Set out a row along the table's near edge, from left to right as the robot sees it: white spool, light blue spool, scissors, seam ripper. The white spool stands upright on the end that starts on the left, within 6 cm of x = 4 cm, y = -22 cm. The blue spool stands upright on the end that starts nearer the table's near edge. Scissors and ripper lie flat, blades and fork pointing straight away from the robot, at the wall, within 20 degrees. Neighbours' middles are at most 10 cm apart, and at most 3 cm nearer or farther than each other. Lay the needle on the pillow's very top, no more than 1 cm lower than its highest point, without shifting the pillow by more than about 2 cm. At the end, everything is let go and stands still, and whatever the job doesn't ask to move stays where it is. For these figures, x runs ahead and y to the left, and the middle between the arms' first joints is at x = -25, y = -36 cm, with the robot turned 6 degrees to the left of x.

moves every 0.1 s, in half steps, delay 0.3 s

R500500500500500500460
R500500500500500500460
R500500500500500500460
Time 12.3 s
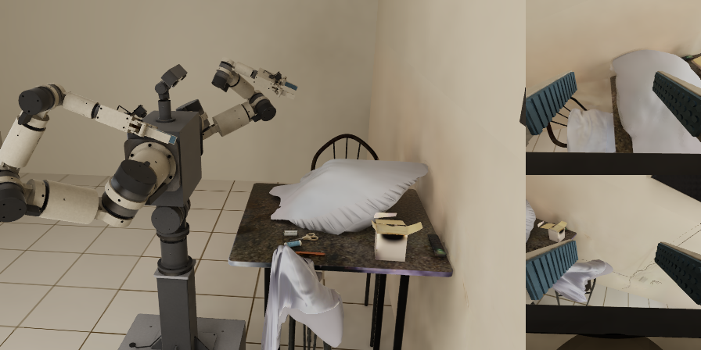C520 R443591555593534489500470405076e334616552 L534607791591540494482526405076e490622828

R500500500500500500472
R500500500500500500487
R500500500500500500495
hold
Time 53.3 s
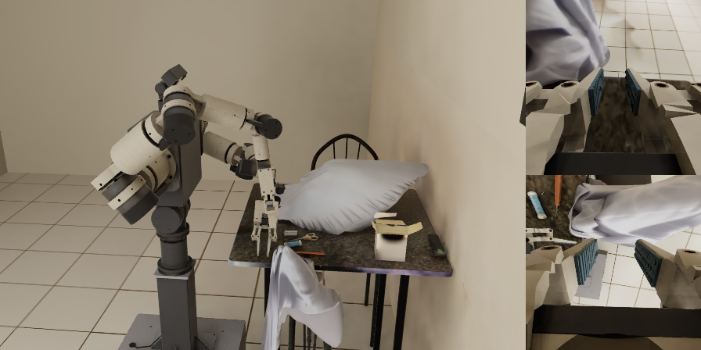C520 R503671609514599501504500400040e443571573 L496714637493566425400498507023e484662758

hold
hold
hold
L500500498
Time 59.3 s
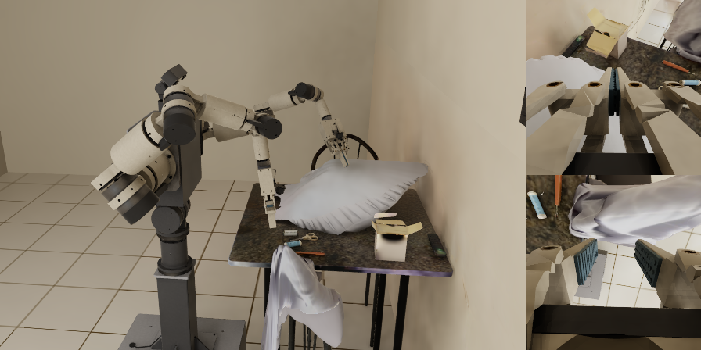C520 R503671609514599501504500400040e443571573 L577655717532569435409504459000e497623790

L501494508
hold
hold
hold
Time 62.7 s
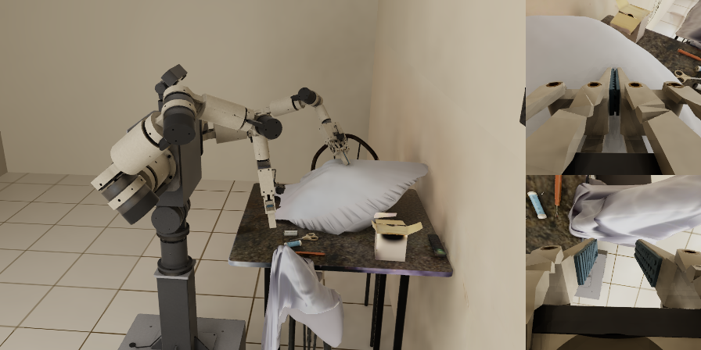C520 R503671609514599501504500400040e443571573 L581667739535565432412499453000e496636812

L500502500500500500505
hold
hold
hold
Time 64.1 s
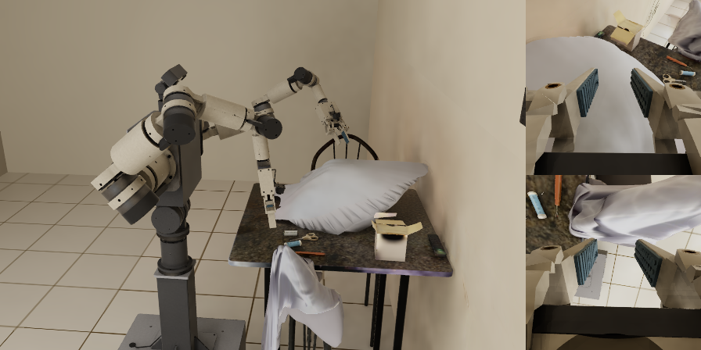C520 R503671609514599501504500400040e443571573 L577647747535565433411500454036e495625814

hold
R504506504498498498500e506504503
R522524514492496497500e526514521
R541546530485496493500e551528547
R556564555483492488500e567544569
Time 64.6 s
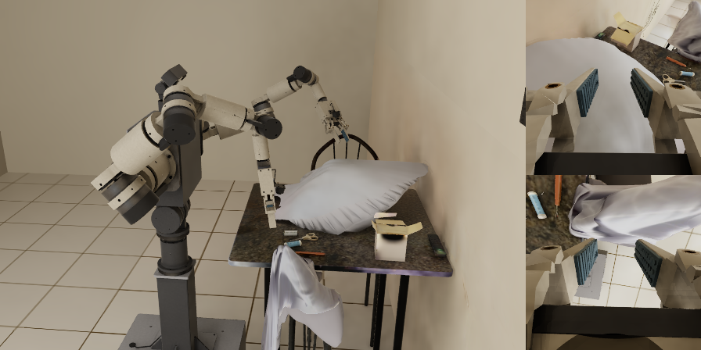C520 R504671609514599500505499400040e444572575 L577646747535565433411500454036e495624815

R561578588482488486500e575562585
R557590623488484483500e575580599
R543596658498482482500e563590602
R521594681508484483500e549596602
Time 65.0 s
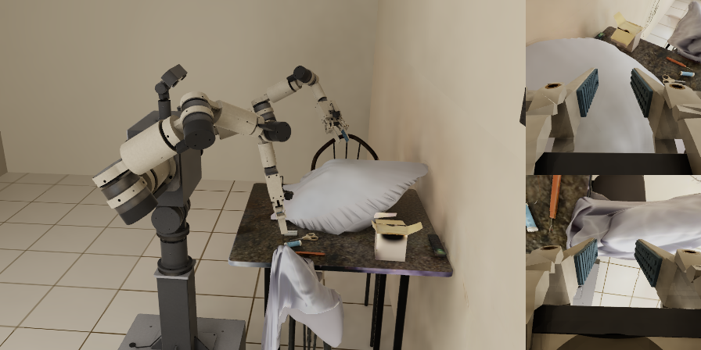C520 R514682618522597490509488401040e454579585 L577646747535565432411500454036e495624815

R498586693517484486500e532594597
R477570687521486490500e517586587
R463552667521492494500e506572574
R463534628518494496500e498552557
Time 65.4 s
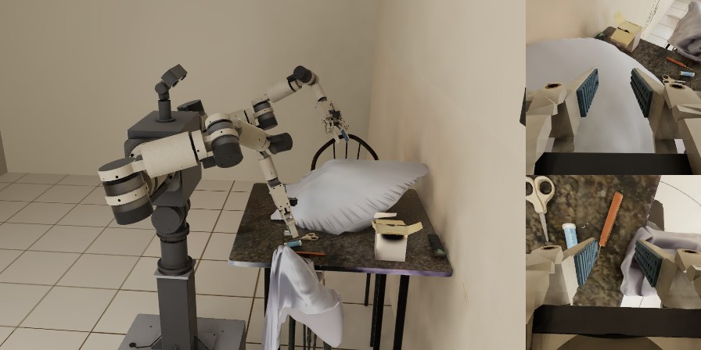C520 R523701652537593494518487403040e467597606 L577646747535565432411500454036e495624815

R474518575512496499500e497530532
R489508527e499510510
R498502504
hold
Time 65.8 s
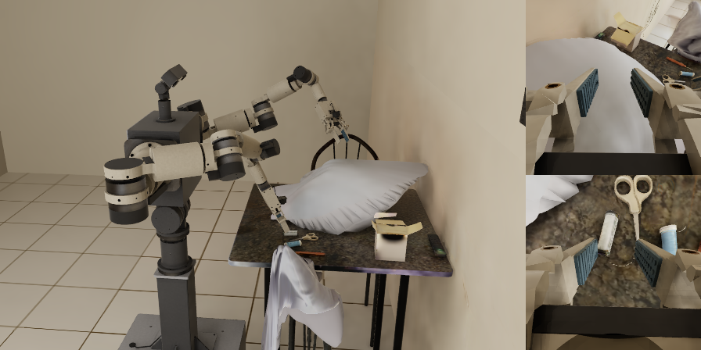C520 R516711683541591509524499403040e468611620 L577646747535565432411500454036e495624815

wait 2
R504504500
R508506499500502500500
R510516501
R510524503
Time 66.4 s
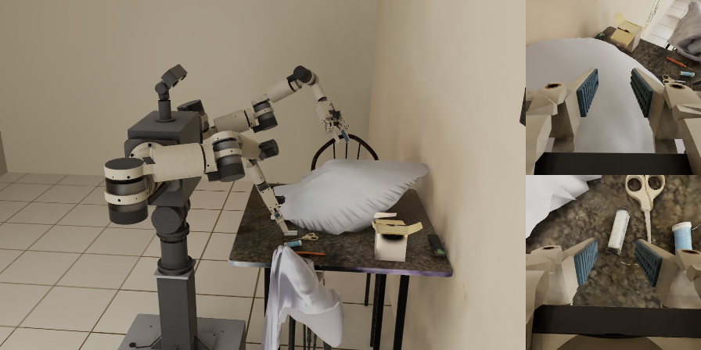C520 R516712685541591511524500403040e468612621 L577646747535565432411500454036e495624815

R508520503
R506516501
R506514501
R502508502500500500460
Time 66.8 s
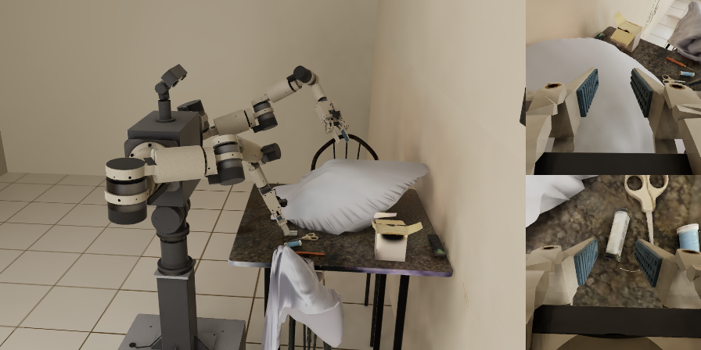C520 R518715685541591510523501403040e469615622 L577646747535565432411500454036e495624815

R500502500500500500460
R500500500500500500471
R500500500500500500485
R500500500500500500485
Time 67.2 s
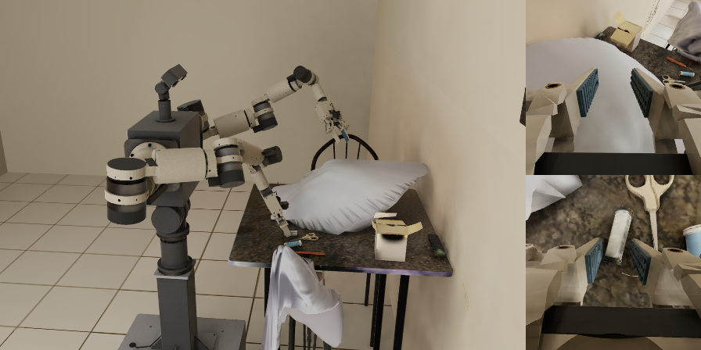C520 R519717686541591510523501403023e469617623 L577646747535565432411500454036e495624815

R500500500500500500482
R500500500500500500482
R500500500500500500482
R500488500
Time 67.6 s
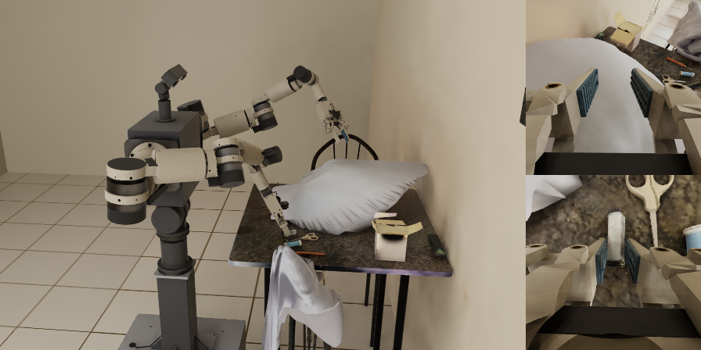C520 R519717686541591510523501403019e469617623 L577646747535565432411500454036e495624815

R500476500
R491448493
R482424486
R482416482
R482416482
R482416482
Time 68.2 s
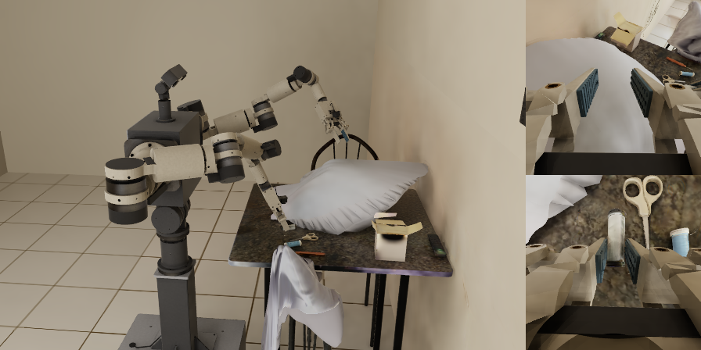C520 R517709685541591510523500403019e468611621 L577646747535565432411500454036e495624815

R482416484
R482416484
R482416484e460436482
R491452491e469458495
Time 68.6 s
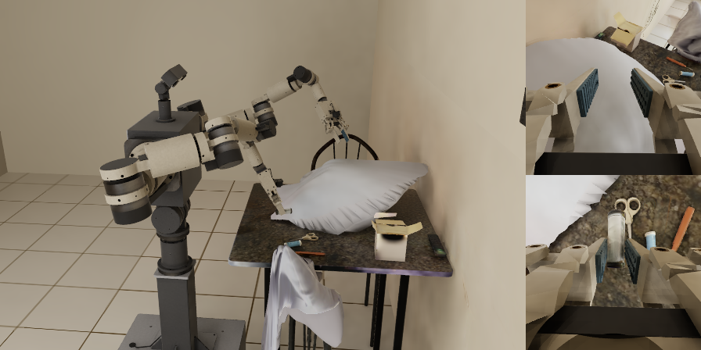C520 R513691681541591510523500403019e465598615 L577646747535565432411500454036e495624815

R503488494
hold
hold
hold
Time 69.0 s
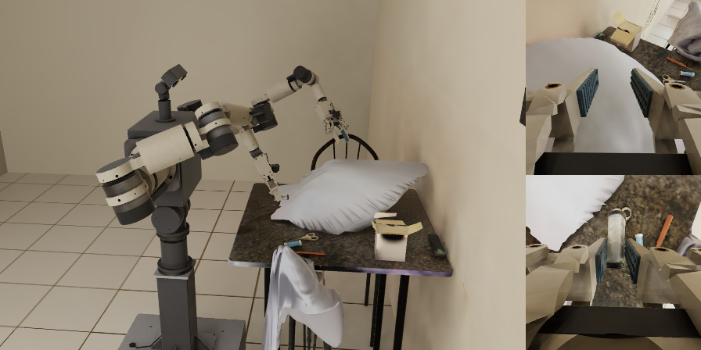C520 R510679678541591510523501403019e459588611 L577646747535565432411500454036e495624815

R498502504e500502502
R495510513506502503490e504504500
R490520523515506507490e510508495
R487528529519508510490e513514491
R480536538524510514490e519518490
R475540547530514517490e521524488
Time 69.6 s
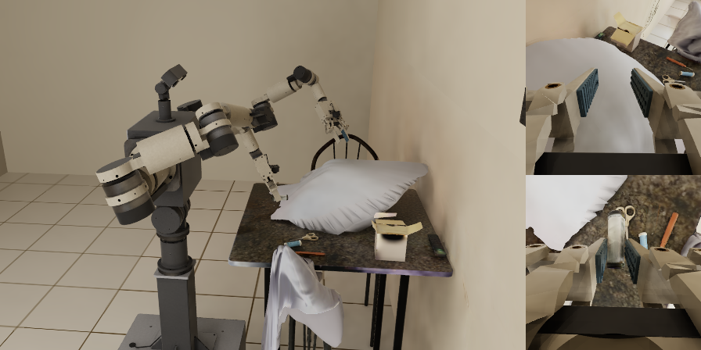C520 R509680680540591513522505402019e460589611 L577646747535565432411500454036e495624815

R467542554534516521490e524528483
R464542556537520524490e526532483
R462538558539524528490e526536481
R460534558542528532490e528540479
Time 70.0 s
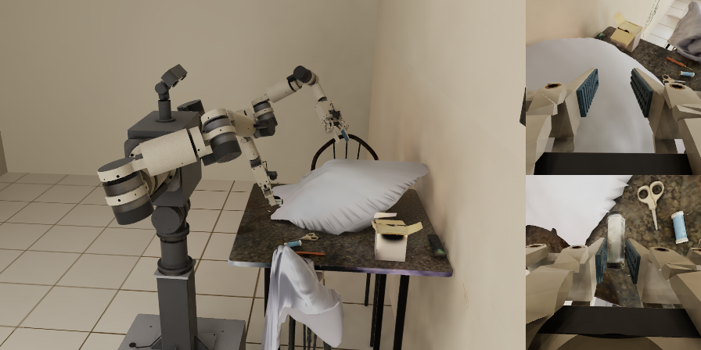C520 R504688690532590529511527404019e464594609 L577646747535565432411500454036e495624815

R460530556544532536490e528544479
R461524552544534538490e526546477
R467518546542538540490e526550479
R474514539541542544490e524552477
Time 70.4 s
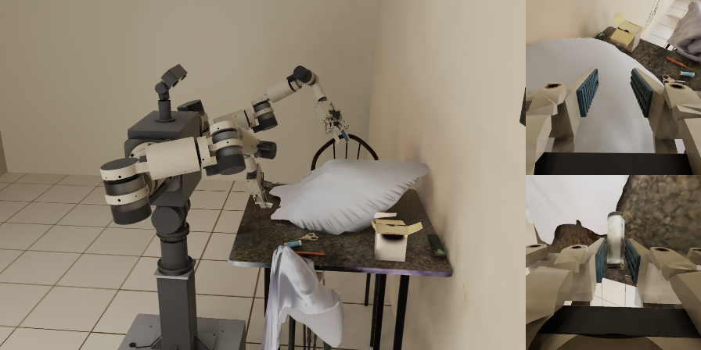C520 R496695703520583552484555418019e470602605 L577646747535565432411500454036e495624815

R479510532541542546490e522554478
R488508521539544546490e520554478
R497508510537546546490e516552478
R506512501535546545490e514556478
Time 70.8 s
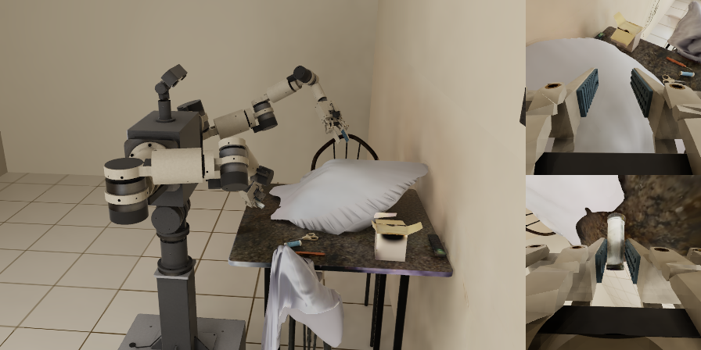C520 R490698713515567572443566451019e475612600 L577646747535565432411500454036e495624815

R511516491531546543490e512554479
R514516482528544541490e508550481
R518520476526542540490e506548481
R519524470522540536490e504546481
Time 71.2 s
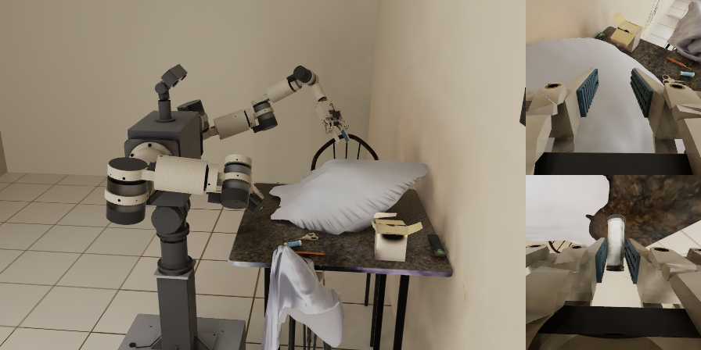C520 R490699716523551583413549494019e479624595 L577646747535565432411500454036e495624815

R517524466519536532490e502540484
R515524466517532528490e501534486
R513522471512528523490e501530490
R509520475510522517490e499524492
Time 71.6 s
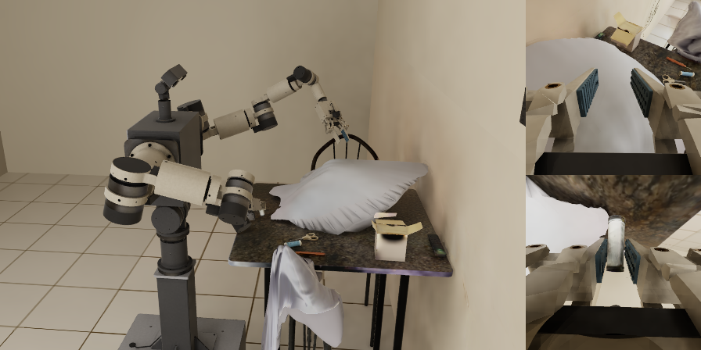C520 R494703710536544583407520530019e480634592 L577646747535565432411500454036e495624815

R506516479507514511490e499518494
R505510487503508508490e499510494
R502504496e500504498
hold
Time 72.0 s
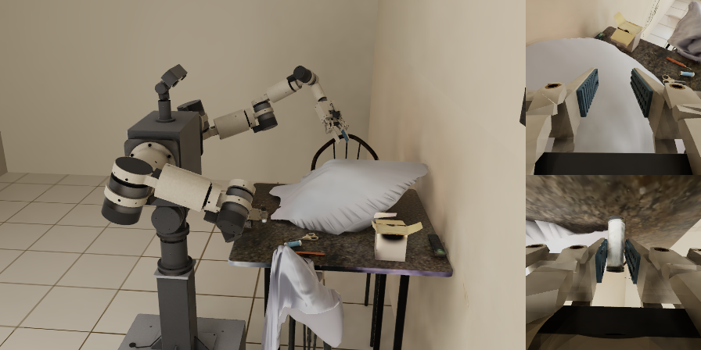C520 R497708704545542579412502548019e480640589 L577646747535565432411500454036e495624815

hold
hold
hold
hold
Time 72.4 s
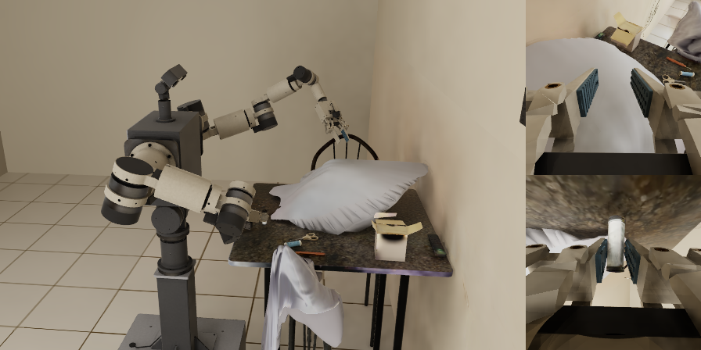C520 R498708703545543578414499550019e480641589 L577646747535565432411500454036e495624815

R500502500
R500504500
R500504500
R500504500
R500504500
R500506500
R500506500
R500504500
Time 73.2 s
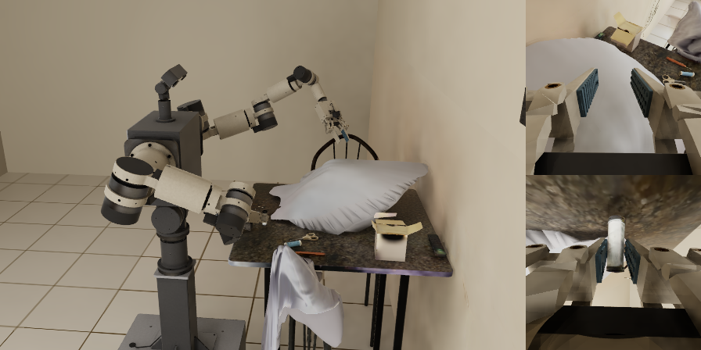C520 R498709703546543578414500550019e480641589 L577646747535565432411500454036e495624815

R500504500
R500504500
R498504500
R498504500
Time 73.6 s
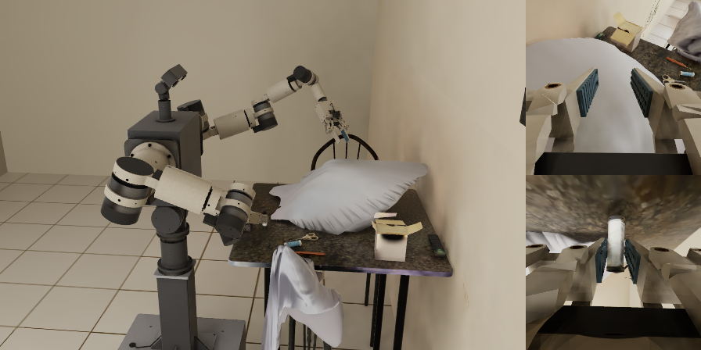C520 R498710703546543578414500550019e480642589 L577646747535565432411500454036e495624815

R500504500
R500506500
R500506500
R500504500
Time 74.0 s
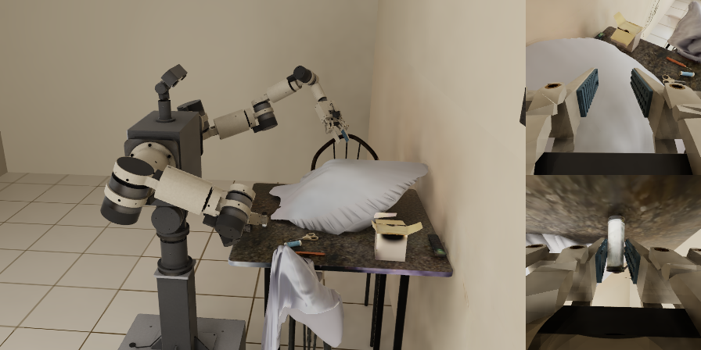C520 R497711703545543578414500550019e480643589 L577646747535565432411500454036e495624815

R500504500
R500500500
hold
hold
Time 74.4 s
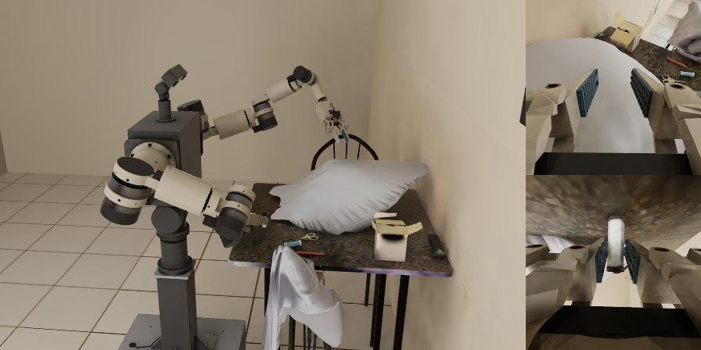C520 R498712703546543578414500550019e480644589 L577646747535565432411500454036e495624815

hold
R500502500500500500520
R500502500500500500520
R500500500500500500517
hold
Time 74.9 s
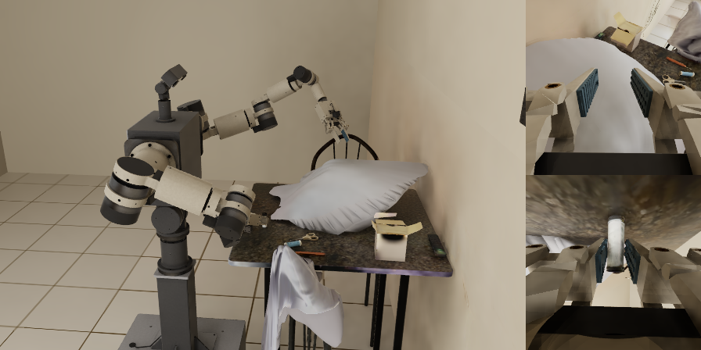C520 R498712703546543578414500550020e480644589 L577646747535565432411500454036e495624815

hold
hold
hold
R500476500
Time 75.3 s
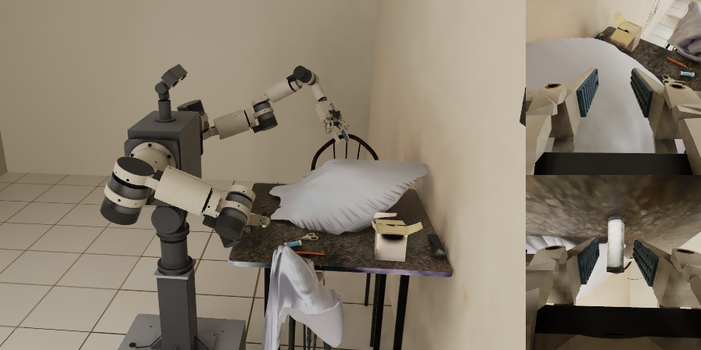C520 R498712703545543578414500550037e480643589 L577646747535565432411500454036e495624815

R500450500
R502438500
R502436500
R500436500
R500436500
R502462500
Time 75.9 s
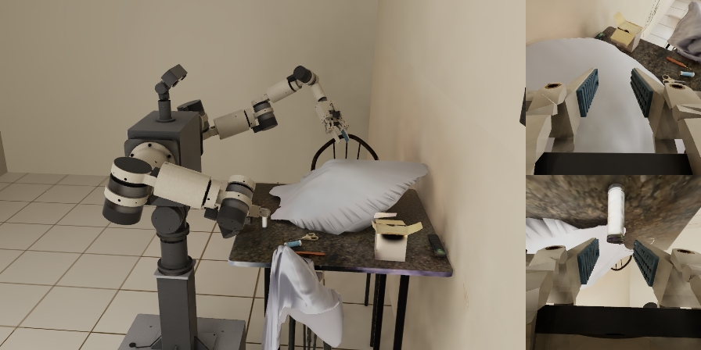C520 R497702703545543578414499551037e480635588 L577646747535565432411500454036e495624815

R502490500
hold
hold
R504492496493488493500
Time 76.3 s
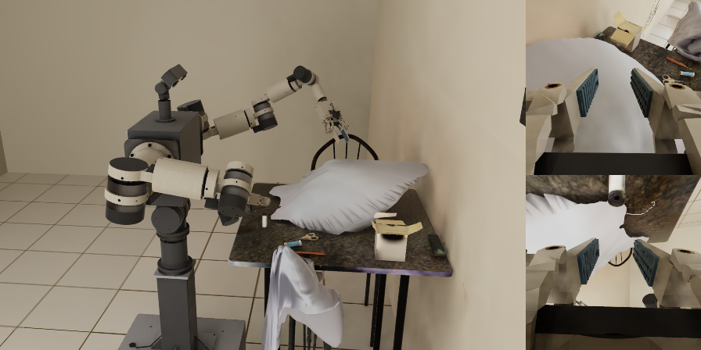C520 R497692703545543578414499550037e479625587 L577646747535565432411500454036e495624815

R507486491487476487500
R511482487484476486500
R511480487484476486500
R511480489484474486500
R513482489484474486500
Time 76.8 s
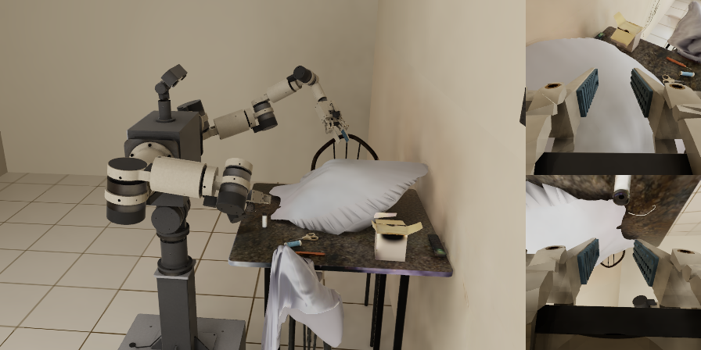C520 R498690702538546580408508539037e479621583 L577646747535565432411500454036e495624815

R513482489485474488500
R511480489485476488500
R511480487484476486500
R511480487484474486500
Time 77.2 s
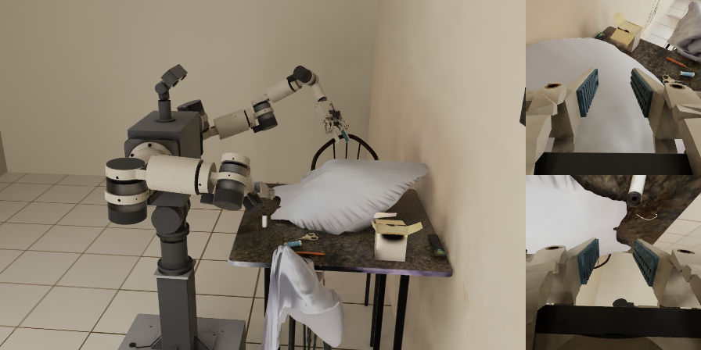C520 R499687699527552581404521518037e477615578 L577646747535565432411500454036e495624815

R511480489486474485500
R509482491487474487500
R509482489485474488500
R509482489484474486500
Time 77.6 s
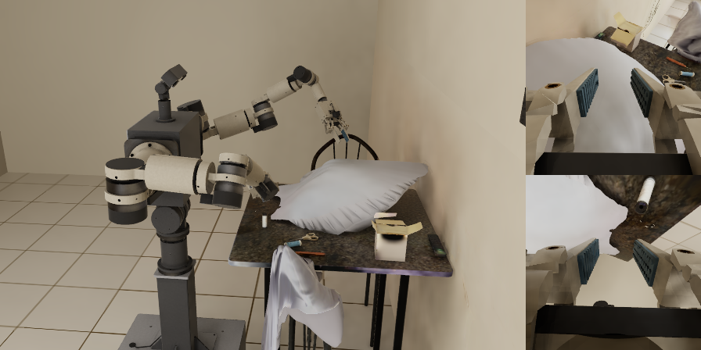C520 R501683697517560578405532496037e476613575 L577646747535565432411500454036e495624815

R509482491484474486500
R509482491485474488500e491464529
R506488495493486493500e490468519
R504496498
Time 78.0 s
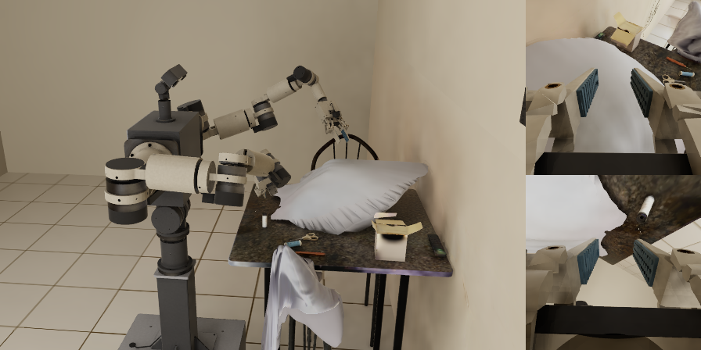C520 R503680694508568573412540472037e476612576 L577646747535565432411500454036e495624815

hold
hold
hold
R502504500498498498500e500498504
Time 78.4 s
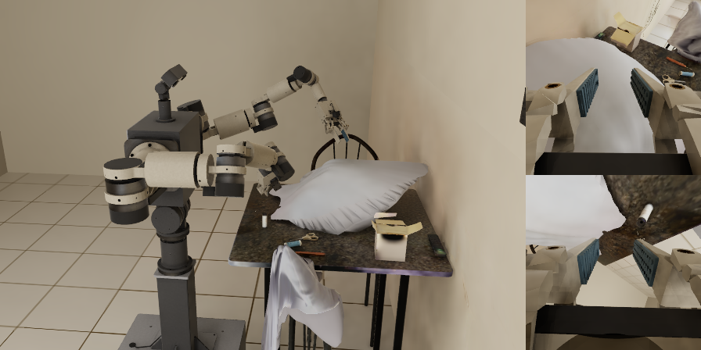C520 R504678693505571570417542463037e475608579 L577646747535565432411500454036e495624815

R504516498493492491500e501500512
R509530493488482483500e504506518
R515540488484474478500e505510526
R518550484479468472500e505512534
R522558480475462470500e506514540
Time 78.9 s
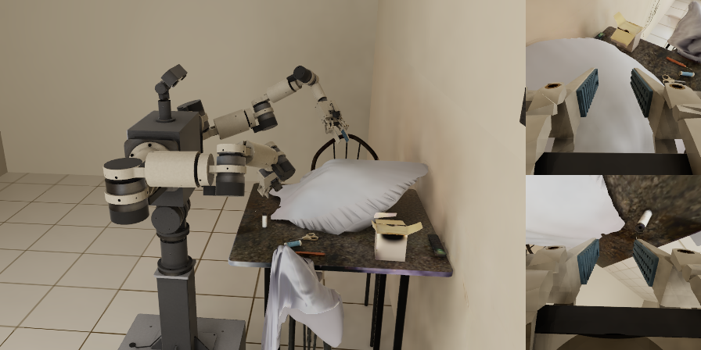C520 R505680692505573568421545457037e475608581 L577646747535565432411500454036e495624815

R525562473471456469500e505516546
R529562467468452467500e503516548
R530560463467452469500e501518548
R532556458465450471500e499518550
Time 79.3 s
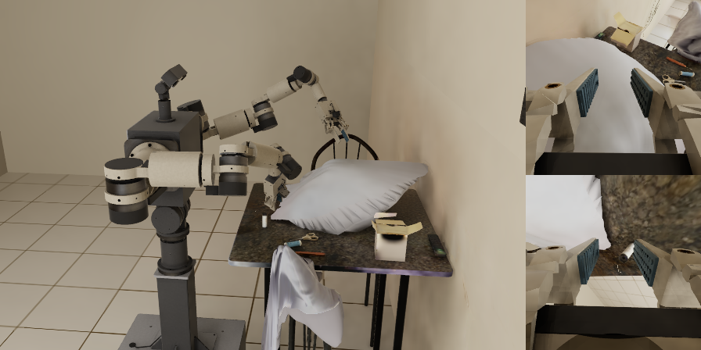C520 R509692688505583555447549431037e476611588 L577646747535565432411500454036e495624815

R531548455465450475500e497518549
R529542453466454479500e497516547
R526534455466458483500e495516545
R522526456469462487500e494514541
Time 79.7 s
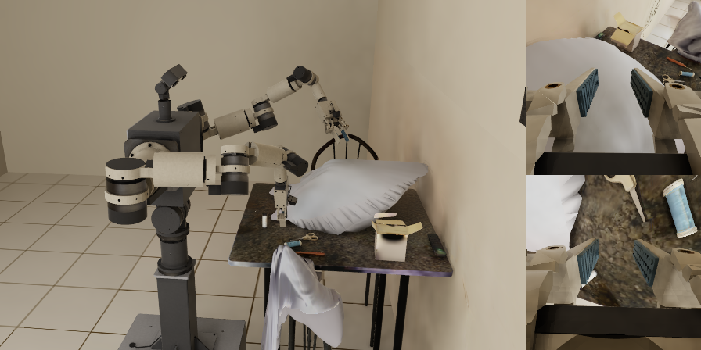C520 R516704679508594534489535407037e476614599 L577646747535565432411500454036e495624815

R518518462475466491500e493510533
R513512469479474494500e493508527
R509506475484482498500e494508523
R505502487490488499500e497506514
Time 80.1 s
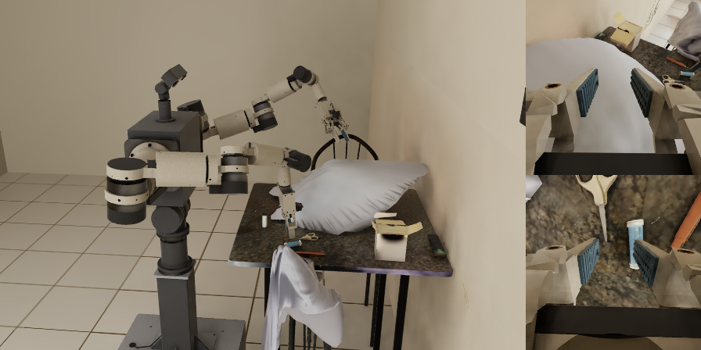C520 R522711668512598514523511403037e475617607 L577646747535565432411500454036e495624815

Re498502504
hold
hold
hold
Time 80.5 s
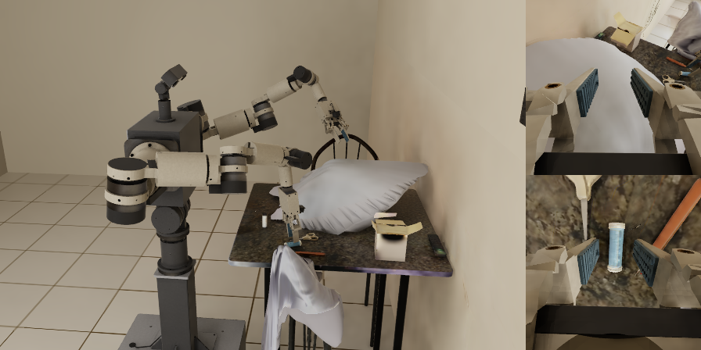C520 R523712664513599505535500406037e474619611 L577646747535565432411500454036e495624815

hold
R500504498500504500500
R500508498
R500518500
R502526500
R502520500
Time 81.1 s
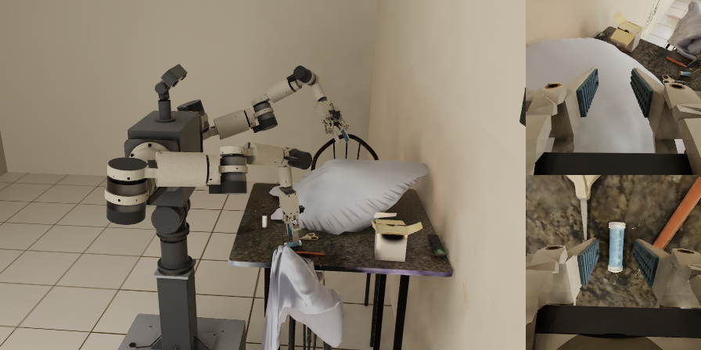C520 R523713664513599505534500406037e475619612 L577646747535565432411500454036e495624815

R502512500e495498509
R502512502e495496509
R504508498500502498463
R500502500500502500463
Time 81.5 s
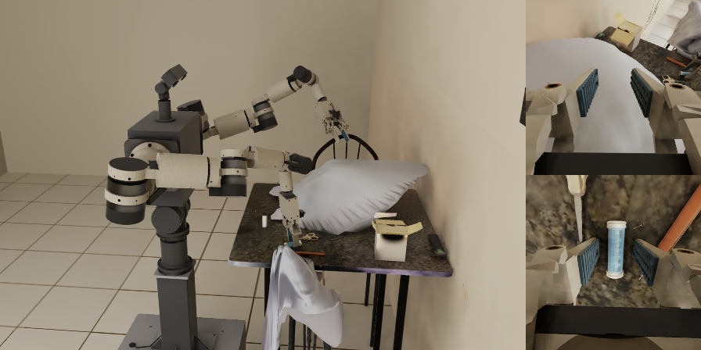C520 R524717664513599505533501406037e475621612 L577646747535565432411500454036e495624815

R500500498500500500474
R498500500500500500482
R500500500500500500482
R500500500500500500482
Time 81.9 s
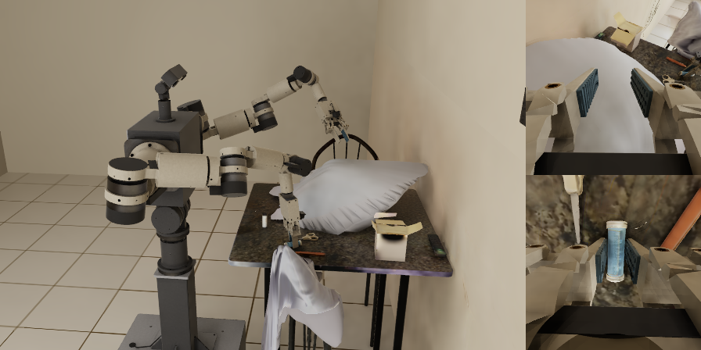C520 R524718664513599505533500406019e474621613 L577646747535565432411500454036e495624815

R500488500
R500476500
R491464509507496489490
R482458516516492478490
R479456512515492474490
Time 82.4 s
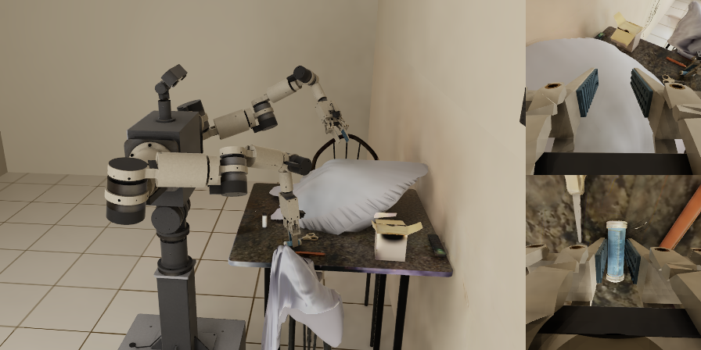C520 R524716664513599505533500406019e474619612 L577646747535565432411500454036e495624815

R479456512515492474490
R477454512516490476490
R477456512516490476490
R479456514515492474490
